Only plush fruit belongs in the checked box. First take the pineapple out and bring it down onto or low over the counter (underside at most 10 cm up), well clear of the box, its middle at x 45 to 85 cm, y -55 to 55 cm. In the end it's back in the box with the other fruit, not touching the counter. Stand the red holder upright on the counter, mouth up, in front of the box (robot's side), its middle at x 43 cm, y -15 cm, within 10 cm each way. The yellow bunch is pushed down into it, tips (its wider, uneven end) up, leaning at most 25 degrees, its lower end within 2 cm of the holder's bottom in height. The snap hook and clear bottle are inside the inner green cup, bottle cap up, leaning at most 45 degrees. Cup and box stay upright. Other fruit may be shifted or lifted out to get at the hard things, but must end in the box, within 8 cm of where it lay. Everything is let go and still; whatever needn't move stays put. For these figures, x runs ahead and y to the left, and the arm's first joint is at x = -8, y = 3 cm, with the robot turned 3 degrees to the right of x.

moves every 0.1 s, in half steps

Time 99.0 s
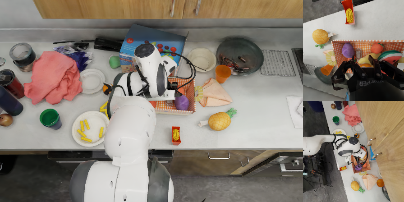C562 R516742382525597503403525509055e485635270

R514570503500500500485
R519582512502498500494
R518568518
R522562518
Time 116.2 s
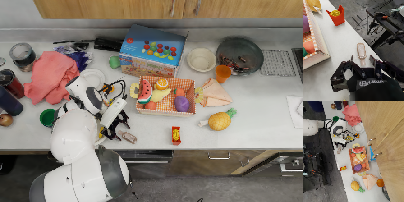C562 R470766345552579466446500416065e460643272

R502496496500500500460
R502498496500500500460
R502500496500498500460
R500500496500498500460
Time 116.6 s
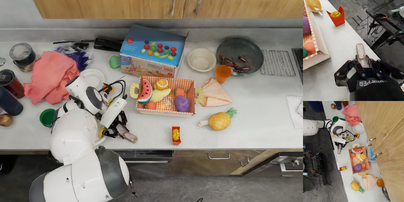C562 R470765344552579466446500416034e460643272

R500502498500500500464
R498502500502500500468
R498502502502500500468
R498502502502500500468
R496502502
R498502502
R498502502
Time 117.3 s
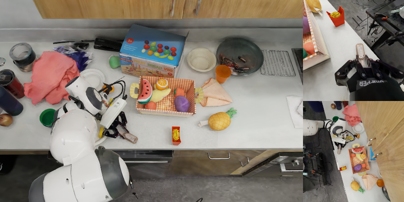C562 R470765344552578466446500416032e461642272

hold
hold
hold
hold
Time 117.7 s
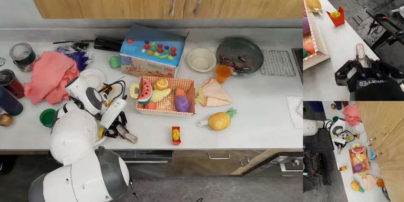C562 R470765344552579467446500416032e461642272

hold
R486458503508500515490
R472416503517498530490
R447386503524498543490
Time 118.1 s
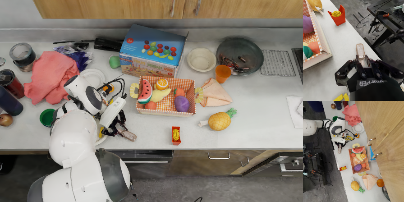C562 R468761346548583472447502415032e462638268

R428370498525498551490
R416390495521498550490
R412418497519498546490
R411448501516496542490
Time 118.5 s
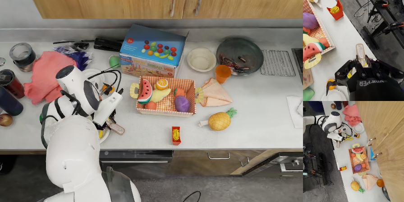C562 R455744348529595485447503415032e468626256

R438476500509496529490
R437482505509496529490
R430480511509496531490
R418472518512496535490
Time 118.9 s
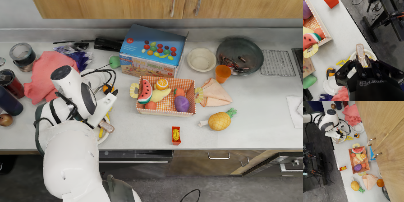C562 R445740349516598492447502415032e470623252

R438474514509498527490
R436468513509496527490
R430466515511496529490
R418464518513496533490
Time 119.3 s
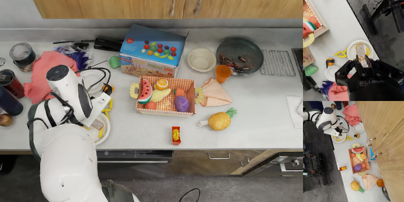C562 R434736351504600499447501415032e471622249

R438472514509496527490
R438470514511496527490
R434468517513496530490
R422464520515496534490
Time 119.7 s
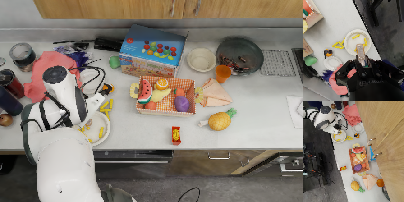C562 R423731354491599507447501415032e471621247

R440470514509496527490
R438470514511494527490
R432468517513494528490
R421464522515494532490
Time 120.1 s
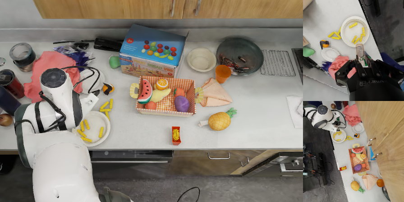C562 R412727355478597514448501415032e471620245

R440472516511496525490
R436478515511496525490
R430482517513496528490
R422484516515494530490
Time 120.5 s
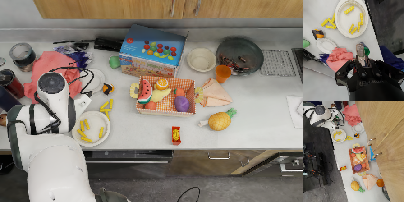C562 R401723357466592521448500414032e470620244

R438490516512494523490
R446500514510496521490
R454506517510496519490
R456510520508496517490
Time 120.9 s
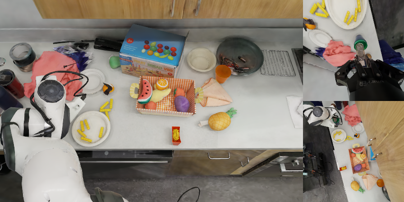C562 R392721357457587526449500414032e469620244

R460512520507496515490
R464512520507496513490
R470510521505496513490
R474508521505496511490
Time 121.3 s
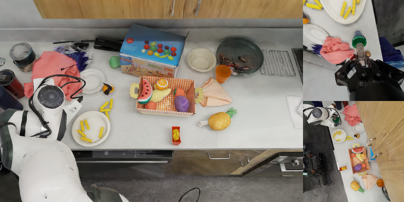C562 R387722357452583528450500414032e468621245

R476508522505498511490
R476506522505498511490
R476508522503498510490
R482508520503496508490
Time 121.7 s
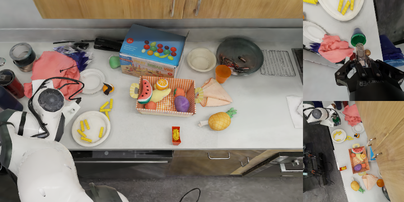C562 R385722357450581530449500414032e467621246

R488506521501496506490
R492506521
R492504521
R492504521
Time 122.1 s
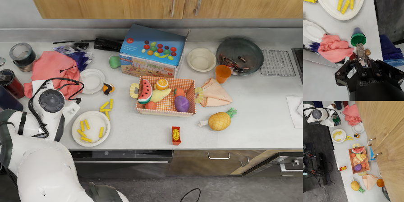C562 R384722357449581530450500414032e467622247

R492504521
R492504521
R492502517
R491502511
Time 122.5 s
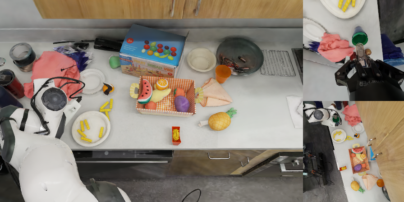C562 R384723360448580530450500413032e467622248

R494500503
R496498498
R499498494
R501498492
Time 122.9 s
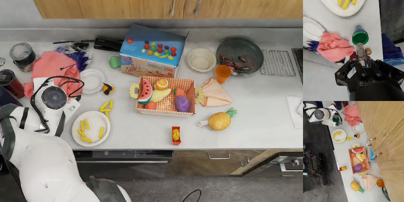C562 R383723360447579530451500413032e466623250

R503498494
R503498494
R505498494
R504498496
R504496496
R504496496
R505524494
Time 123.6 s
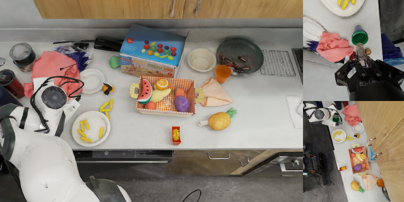C562 R383723360447580529451499413032e466623250

R505550494
R507576495
R504590498
R504578504
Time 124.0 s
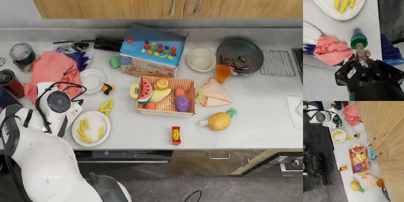C562 R383730358446580527452497412032e466625252

R501570508504502496490
R501558510504502496490
R499550510504504496490
R499544510
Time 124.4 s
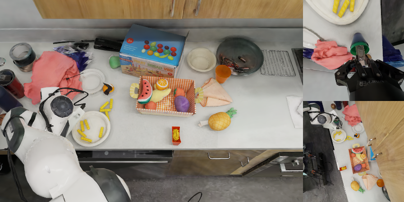C562 R384738358447580527452498413032e465627256

R499532512
R499530512
R499526512
R499528514
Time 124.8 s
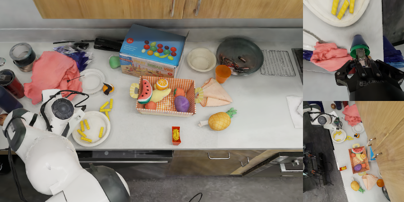C562 R384741358447580528451498413032e464628257

R499530514
R497532514
R497528514
R497522514
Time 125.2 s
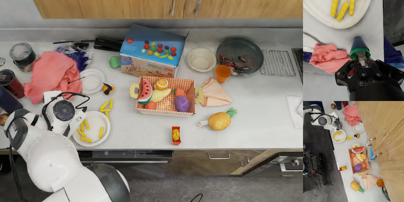C562 R384744357448581527451498413032e464629258

R496514516
R496510516
R496508516
R496510516
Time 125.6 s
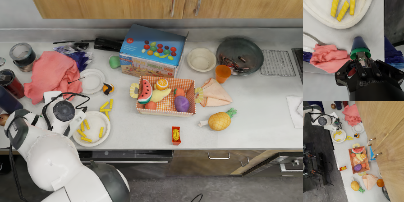C562 R384744358448580528451499413031e464630259

R495510512
R497510510
R497506506
hold
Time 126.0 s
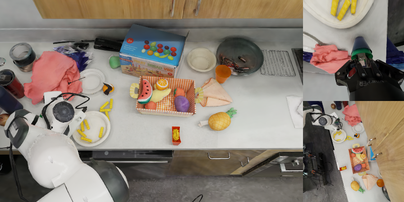C562 R384746359448580530450500413031e463631260

hold
R500496498
R500496498
R500498496
R502498496
R502498496
R502498496
R502498496
R502498496
R502498496500498500514
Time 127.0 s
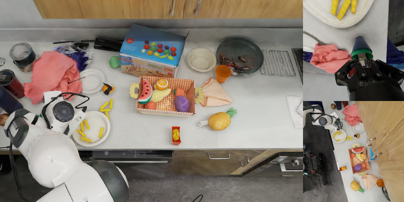C562 R383746360448580530450500413031e463631261

R502498496500498500513
R502498498500500500513
R502498496500500500507
hold
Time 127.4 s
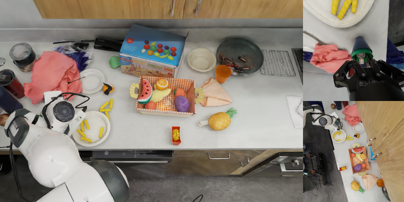C562 R383746360448580530450500413045e463631261

hold
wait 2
R502502496
R502502496
hold
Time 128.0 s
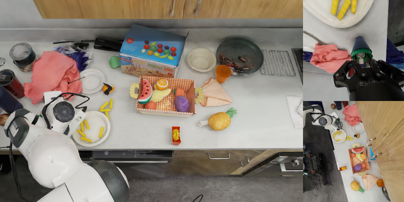C562 R384746359448580530450500413044e463631260

hold
hold
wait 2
R513472493
R528444485
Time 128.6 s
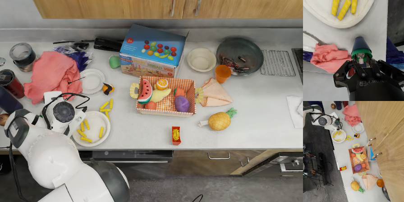C562 R384745359448580530450501413044e464630259

R551424477498504500500
R570412467494508501500
R590430463490518501500
R600454462486524501500
